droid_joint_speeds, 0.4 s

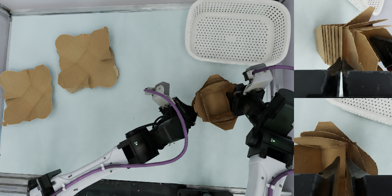R joints -22 89 67 -29 -34 -20, 383 -368 171, 70 31 -64, 27 -95 -18, 11. L joints -61 137 124 -27 -19 -80, 331 -256 160, 64 -49 -59, 17 -66 73, 2. Camera 295 -193 872, 10 13 -99, 2 -99 -13

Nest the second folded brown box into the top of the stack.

[0.00, 0.01, 0.06, -0.05, 0.00, 0.00, 0.87, 0.00, 0.01, 0.02, -0.03, -0.01, 0.00, 0.70]
